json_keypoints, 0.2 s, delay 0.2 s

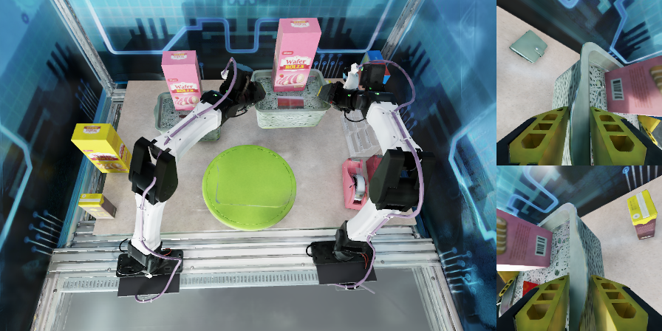R 464 -277 231, 67 47 -57, 0 -78 -63, 24. L 480 -54 233, 67 -48 -56, 0 -76 65, 25. Camera -173 33 931, 48 -5 -87, -7 -100 2
{"right": {"points": [382.8, -333.0, 299.6, 463.7, -260.0, 244.7, 463.8, -294.0, 217.1]}, "left": {"points": [399.4, 3.4, 300.0, 480.3, -71.5, 247.6, 480.2, -37.3, 218.0]}}

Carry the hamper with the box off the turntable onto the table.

{"right": {"points": [418.3, -353.2, 266.1, 500.4, -284.5, 211.0, 502.3, -299.8, 198.3]}, "left": {"points": [436.2, -15.8, 277.8, 520.3, -86.9, 229.0, 521.8, -72.7, 215.1]}}
